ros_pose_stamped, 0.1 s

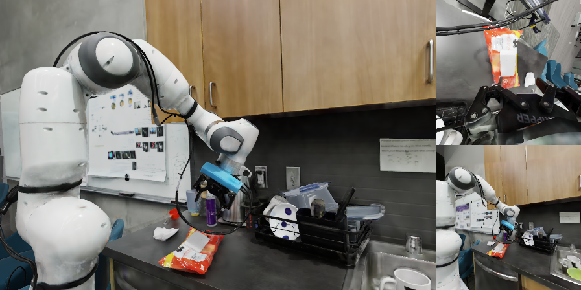R 478 15 173, -14 49 -86, -27 82 51, 89. Camera -209 -536 429, 82 58 -3, 58 -82 -4
pose: {position: {x: 0.4781, y: 0.0151, z: 0.1727}, orientation: {x: 0.152, y: -0.952, z: -0.262, w: 0.033}}
gripper: {position: 0.0888}

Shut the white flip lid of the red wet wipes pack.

pose: {position: {x: 0.4727, y: 0.0125, z: 0.1754}, orientation: {x: 0.148, y: -0.954, z: -0.257, w: 0.042}}
gripper: {position: 0.0884}
